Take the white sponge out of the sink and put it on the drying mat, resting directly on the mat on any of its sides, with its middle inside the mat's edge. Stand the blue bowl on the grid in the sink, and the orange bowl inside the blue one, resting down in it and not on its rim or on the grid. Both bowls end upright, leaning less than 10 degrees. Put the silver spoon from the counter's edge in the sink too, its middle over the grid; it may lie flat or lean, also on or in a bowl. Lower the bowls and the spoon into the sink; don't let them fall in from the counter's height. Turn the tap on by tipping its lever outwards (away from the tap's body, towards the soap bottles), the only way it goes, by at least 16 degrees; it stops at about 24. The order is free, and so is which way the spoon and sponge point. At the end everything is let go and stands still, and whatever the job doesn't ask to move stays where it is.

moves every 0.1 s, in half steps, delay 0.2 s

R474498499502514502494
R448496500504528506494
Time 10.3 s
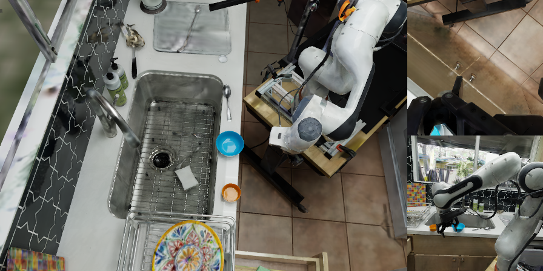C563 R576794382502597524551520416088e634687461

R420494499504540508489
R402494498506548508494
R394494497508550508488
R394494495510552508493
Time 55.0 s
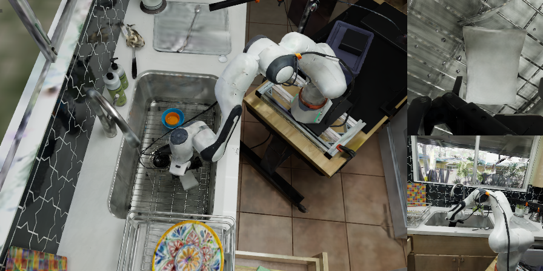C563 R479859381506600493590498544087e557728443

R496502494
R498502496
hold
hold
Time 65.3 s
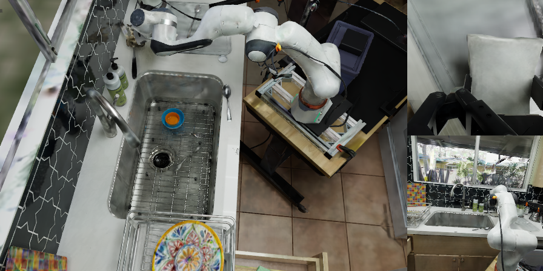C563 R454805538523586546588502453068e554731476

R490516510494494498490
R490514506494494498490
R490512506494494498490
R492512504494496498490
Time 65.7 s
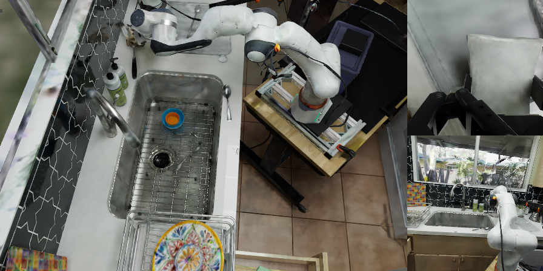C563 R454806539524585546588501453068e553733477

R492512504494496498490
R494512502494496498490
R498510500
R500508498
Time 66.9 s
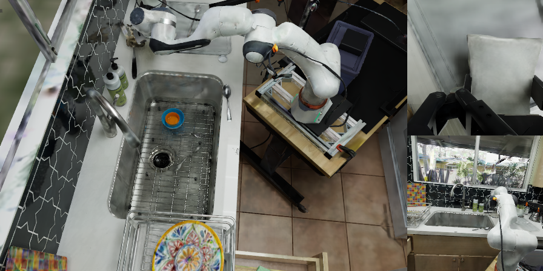C563 R453808540523587544589499455074e552735478

R498490498
R498484498
R498484498
R500488498
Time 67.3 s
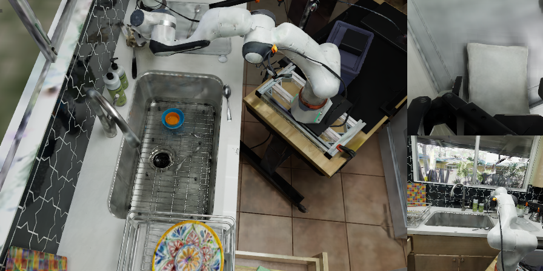C563 R453809540523587544589499455088e552736478

R502492498
R504494500
R504496500
R506498500
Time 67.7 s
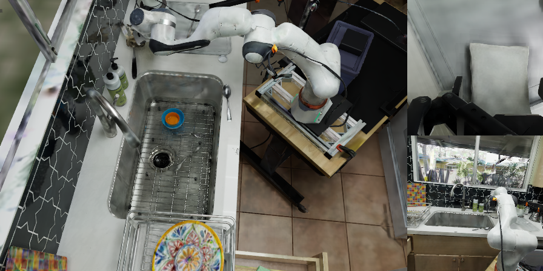C563 R452808540523587544590499455088e552735478

R501476482
R494456462
R503444438
R511440421
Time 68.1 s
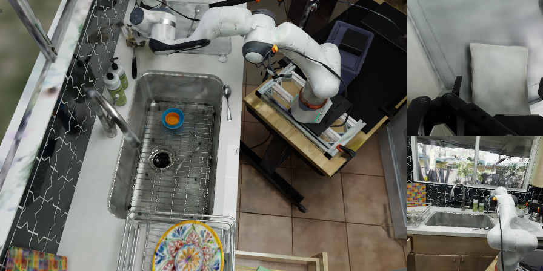C563 R452805537523587544590499456088e553734476

R519448419
R537462418502502498492
R551476420502502498492
R561482419502502498494
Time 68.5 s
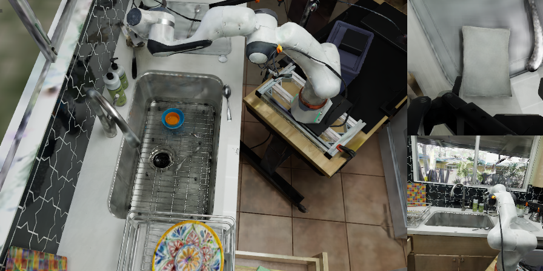C563 R451798526521587544590500456086e555728472

R565488419498496498496
R565492421494490500495
R563494423492486502495
R567498425488484505495
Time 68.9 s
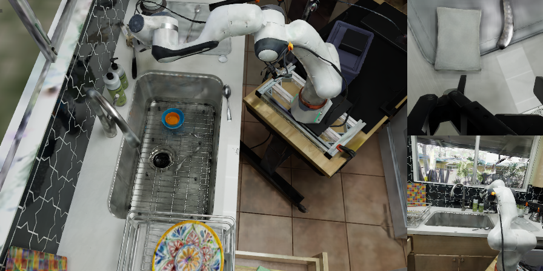C563 R458795512523588542590498456074e561719467

R569502425484484507500
R571504423482482507500
R575504423480482507500
R577504425480482507500
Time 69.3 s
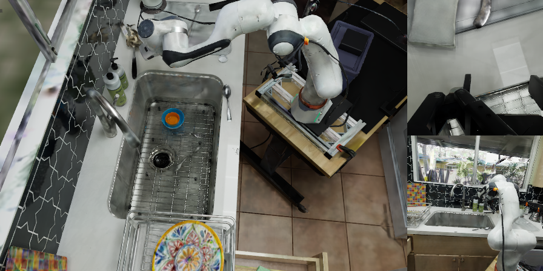C563 R466795499518591538593497464070e572707464

R579504429478480507500
R581502432478478507491
R581502434478478507491
R581500436478478507492
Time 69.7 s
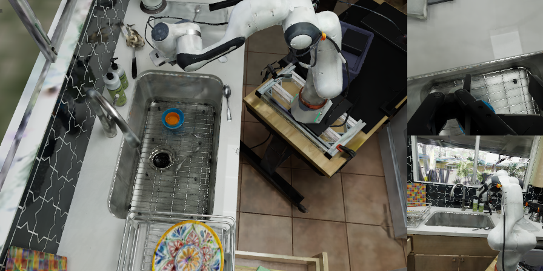C563 R477795487513594530596495472064e583698463

R583498438478478507495
R584498440478478507495
R582496440478478509495
R582496442478478509496
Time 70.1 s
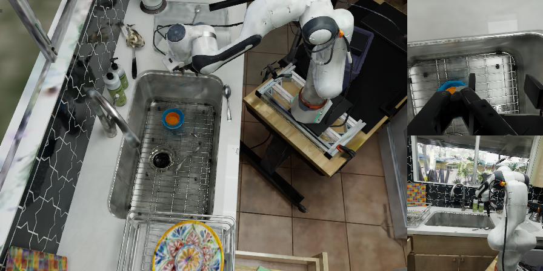C563 R488796477510597522598494481055e596692461

R582496444478478509500
R582494444478478511500
R582494446478478511495
R582492446478478511495
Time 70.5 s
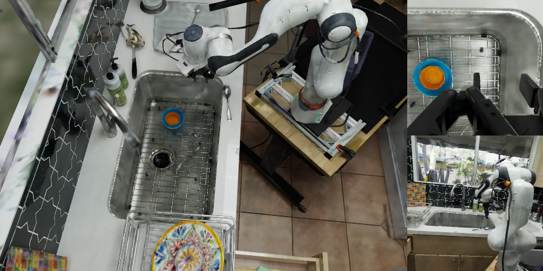C563 R499796468507599515599494490051e607689460

R582490446478480511500
R576494451482482511493
R568498457484486511493
R556500464488488511495
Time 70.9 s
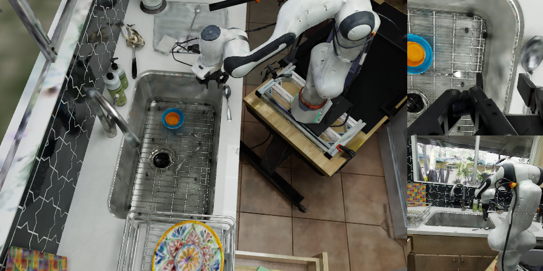C563 R512796460505600506600495499045e620687460

R545500470488490511500
R527498479490492508500
R517500485492494508500
R509500488494496508500
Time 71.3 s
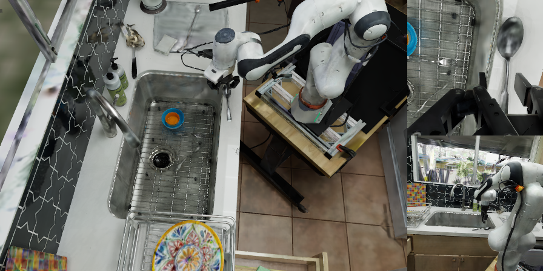C563 R521798455504600503600496503039e630687460

R505502488494496508500
R503502488494496506500
R501500488494496506500
R499500488494498506500
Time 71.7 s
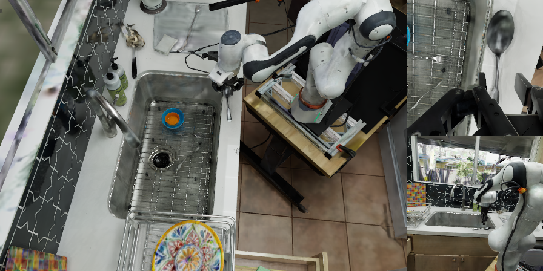C563 R525799454503600503600497504039e633687460

R499500488494498508500
R496496490494498508500
R492492492494498508500
R488490493496498506500
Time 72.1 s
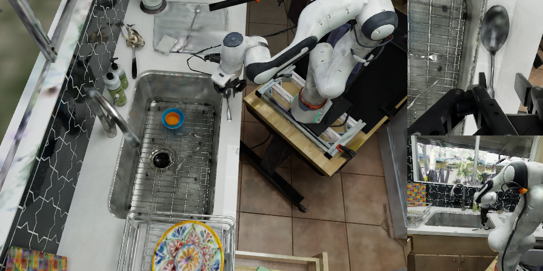C563 R527801453503600502600496504039e635687460

R486488493496498506500
R484488493496498506500
R484488495496498506500
R486490495496498506500
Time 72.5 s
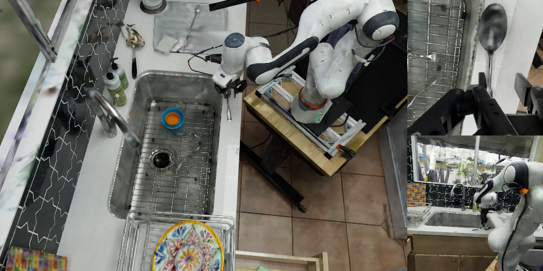C563 R527801452503600502600497505039e636687460

R490492496
R494494498
hold
hold
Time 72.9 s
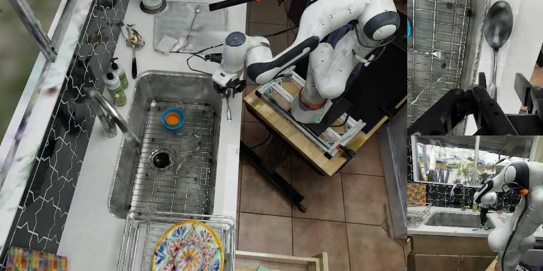C563 R525800452500600501600500505039e636687460

hold
hold
R500522502500502500500
R500544500500504500500
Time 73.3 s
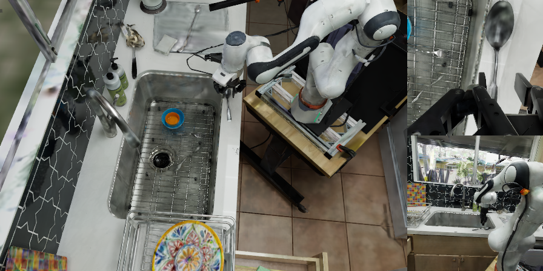C563 R525799452500600500600500505039e636687460

R502564500
R504578498
R502574498
R500566498
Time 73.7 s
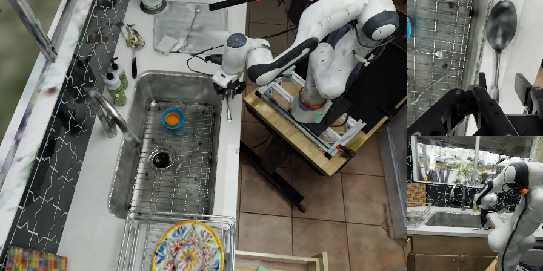C563 R525806452499600500600501505039e633687460

R498546498
R498528498
R500516498500504498460
R500508498500504498460
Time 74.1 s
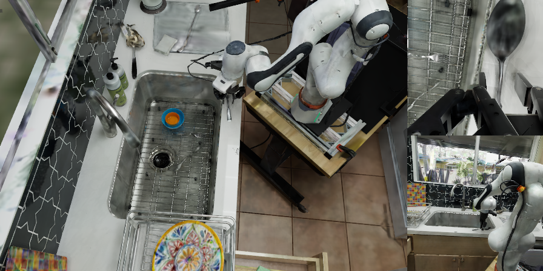C563 R525812452499600500600501505039e630687460

R500506498500504498462
R500506498500504498473
R500506498500504498483
R498504500500502498493
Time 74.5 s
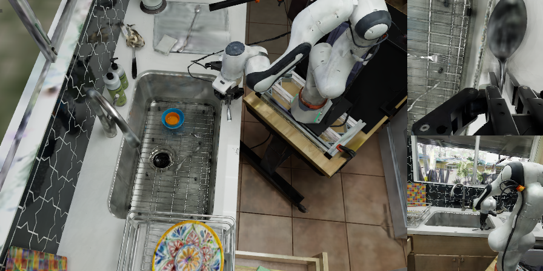C563 R526813452500600500600500504007e629687460

R498504500500502498495
R498504500500500498495
R500504500500500498495
hold
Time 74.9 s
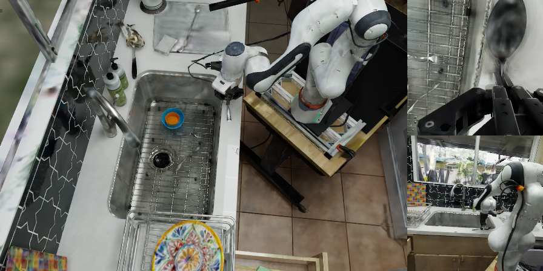C563 R525813452500600500600500503005e629687460

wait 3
R500486500
R500466500
R500444500
R502422500
R504428502
R508444502
R512462503
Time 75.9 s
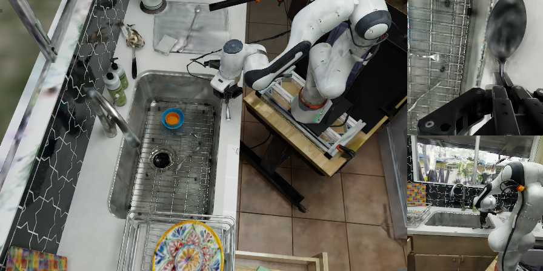C563 R524808451501600499600499503005e630687460

R514476503
R512480503
R512482503
R510482504
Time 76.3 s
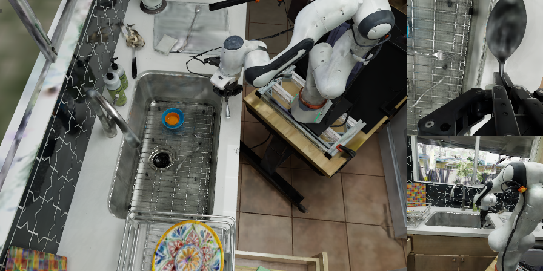C563 R524805451501600499600499503005e632687460

R506484502
R504490502
R500496502
hold
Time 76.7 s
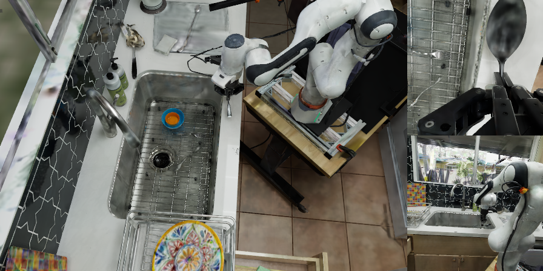C563 R525803451501600499600499503005e634687461

R500506502
R500506502
R500506502
R500506502
R500506502
R500506502
R498504502
R498504502
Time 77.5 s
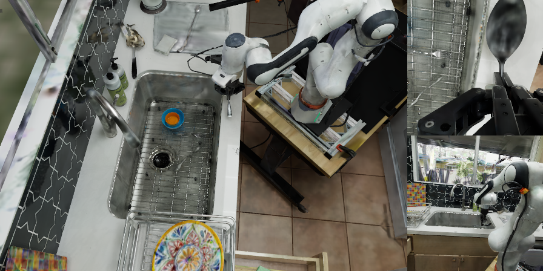C563 R526803451501600500600499503005e635687461

hold
hold
hold
hold
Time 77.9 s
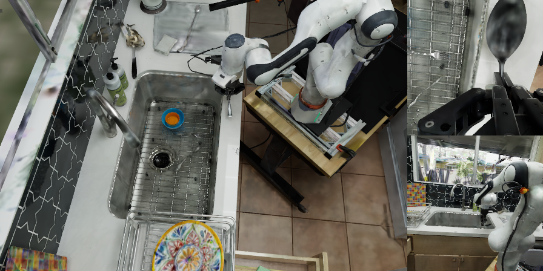C563 R526803452501600500600499503005e633687461

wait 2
R471500483
R445500468500502502495
R436500463
R424506451
R418512443502504498495
R411516438
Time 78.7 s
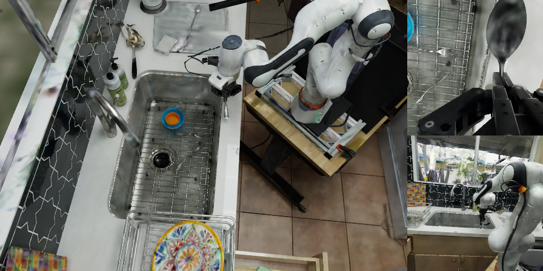C563 R519803447500600500600500502005e627687460

R426514447
R428520445
R427522441500504498495
R423526433
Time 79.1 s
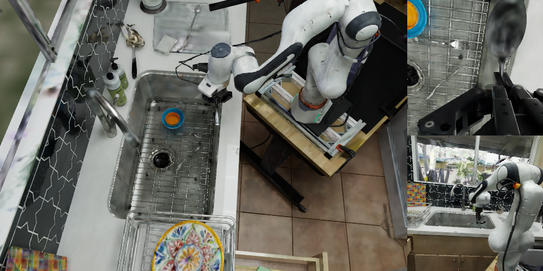C563 R509805439500600500600500501005e616687458

R437522443
R437528439
R437532435500504500495
R433536427
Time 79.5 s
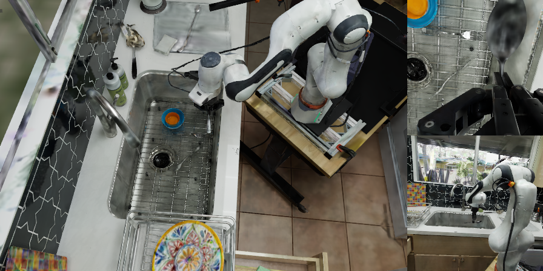C563 R501808431500600500600500500005e606689456

R445530438
R447536434
R447538432498504498495
R445544424
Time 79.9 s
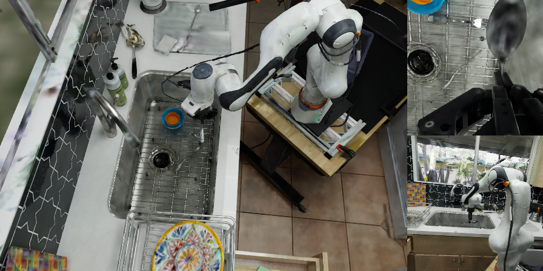C563 R494812423500600501600500498005e597692453

R453536436
R455542434
R455546430500504500495
R453550422
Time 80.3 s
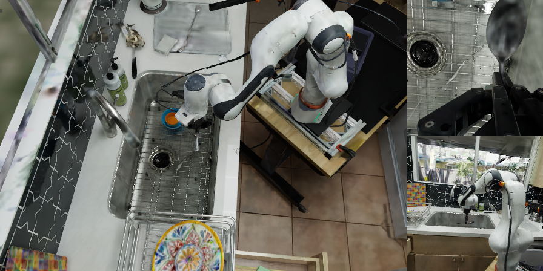C563 R489817415500600500600500497005e589696450

R461542434
R463546430
R461550430498504498495
R459554422
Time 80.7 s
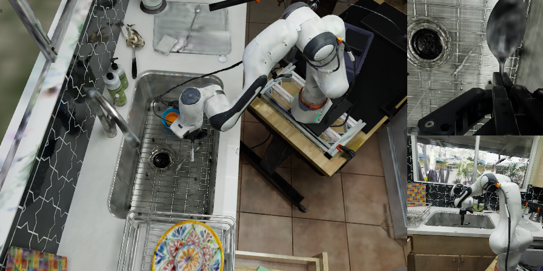C563 R485823406500600501600500496005e582701447

R465546435
R465550431
R463552428498504500495
R459556420
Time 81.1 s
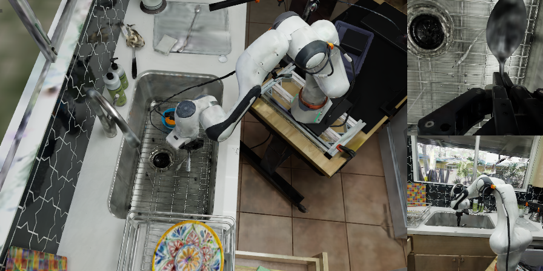C563 R481830396500600501600500495005e575708442

R465546433
R465550431498504498495
R463552430
R461556424498506498495
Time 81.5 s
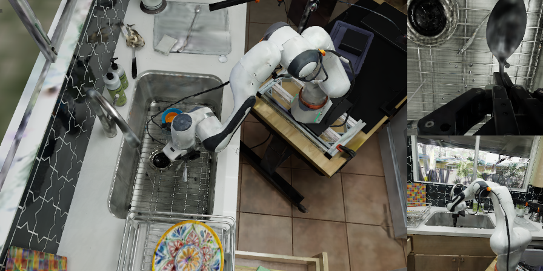C563 R477836387500600501600500494005e570714438

R467548435
R469554435
R469556435
R467562431502504496495
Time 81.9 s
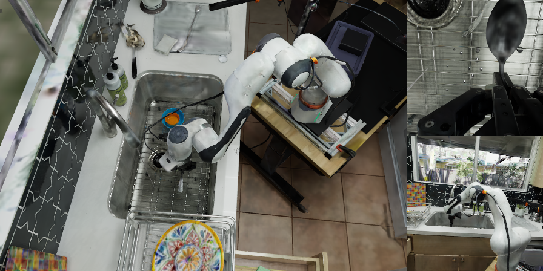C563 R473843377499600499600501492005e565722433

R472552445502504496495
R476560449
R478564459
R480564465
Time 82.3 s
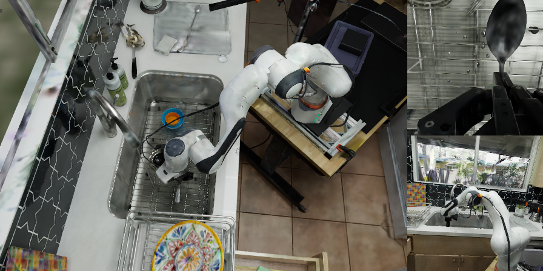C563 R470850368499600499600501491005e561731428

R483560469
R485548477
R487540483
R491534488
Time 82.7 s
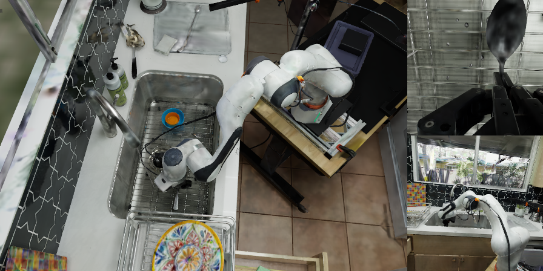C563 R468858363499600499600501491005e558740425

R494530492
R496528496
R498526498
R500526498
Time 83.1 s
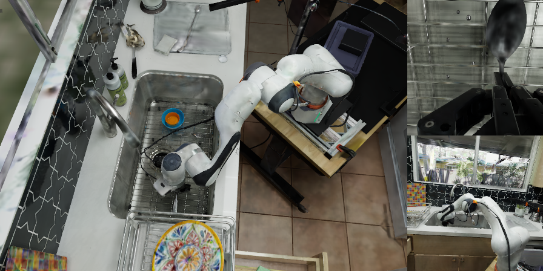C563 R467862361499600499600501491005e557745424

R500526498
R500522498
R500516500
R500512502
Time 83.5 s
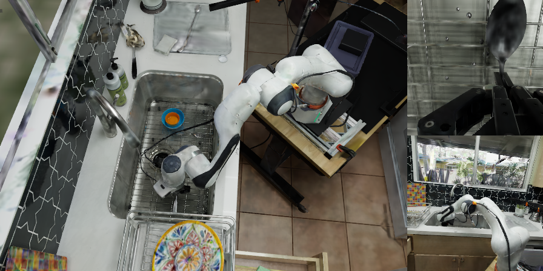C563 R467865360499600499600501491005e556748423

R502508502
R502506504
R504506504
R502506504
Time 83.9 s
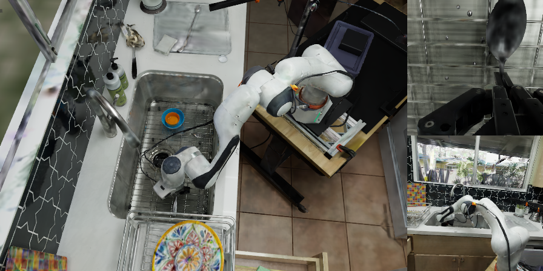C563 R466866360499600499600501491005e556749423

R500506502
hold
hold
hold
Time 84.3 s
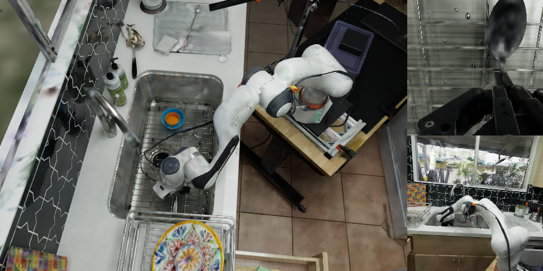C563 R467867361500600500600500490005e556750423

hold
hold
hold
hold
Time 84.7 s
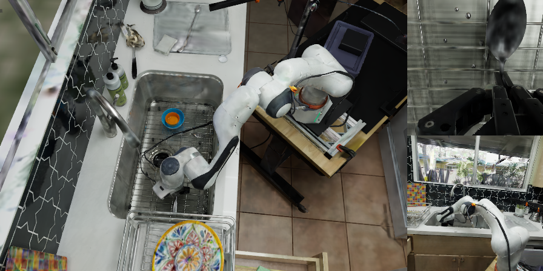C563 R466867361500600500600500490005e556750423

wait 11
R502498500500500500521
R502498500500500500521
R502498500500500500521
R502498500500500500511
hold
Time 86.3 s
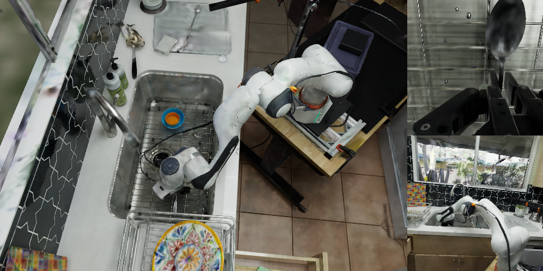C563 R466867361500600500600500490025e556750423

hold
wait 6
R502468504
R502438508
R505402528498506500500
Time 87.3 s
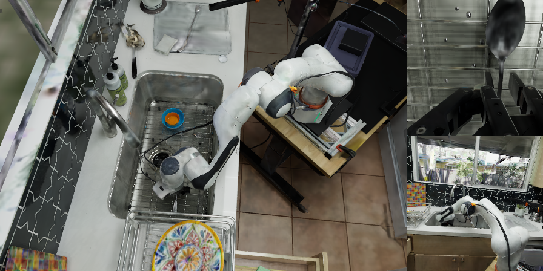C563 R466865360500600500600500490026e557748423

R508378550496512502500
R513376576492524504500
R518380593486536507500
R520390601482544511495
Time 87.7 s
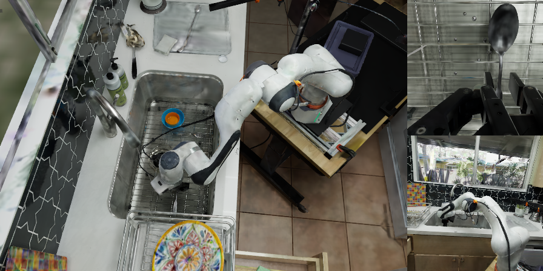C563 R465851364498600500599502485026e559738426

R524396605481546513495
R526398603481548515493
R528398599481548515500
R524394593481548517495
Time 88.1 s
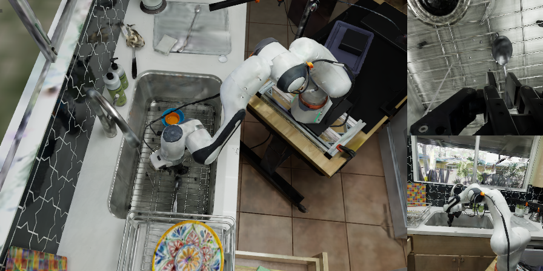C563 R464835380491599494592506462020e566720435

R520392591481548517500
R514390587481548517500
R506390586481548517500
R496390582481546519495
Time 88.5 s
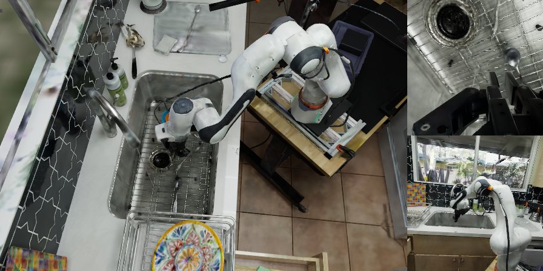C563 R465818396480597489577509437015e578705444

R487388579481546519495
R477388573481546519494
R469388567481546519500
R455388562481546519500
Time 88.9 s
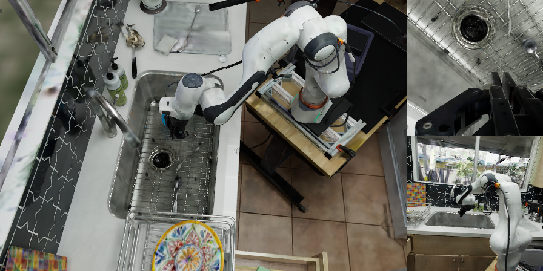C563 R463801410469594488558508419009e588697449

R444388556481546519500
R430390549481546519491
R416392544481546521491
R397394532483546521493
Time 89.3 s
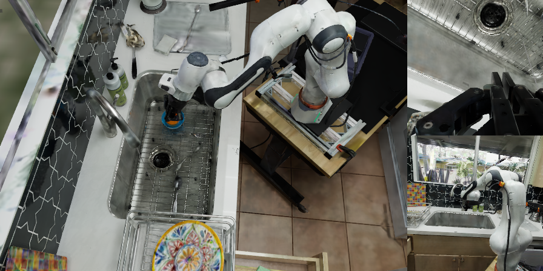C563 R457785421459591488535504406003e593694453

R383398527485546521500
R371404518487546519500
R358414508487546519500
R360442498493534512500
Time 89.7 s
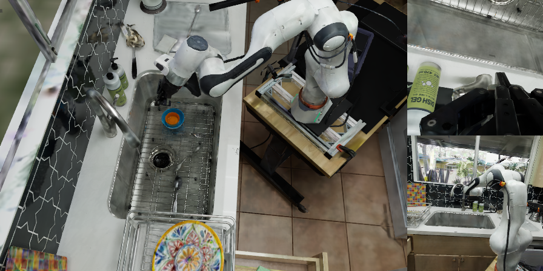C563 R447771427449586491512497401000e593694453

R370468492496520508500
R383486489500510504500
R397494488502506504500
R417496490
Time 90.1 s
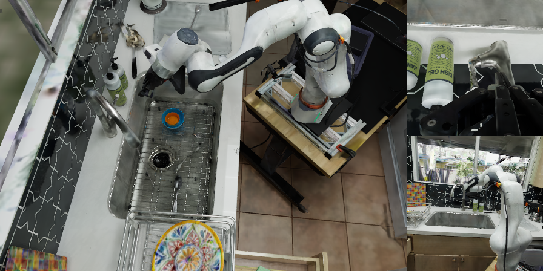C563 R433763429444583495497492400000e586697452

R427500489
R438502491
R444502490
R446504492
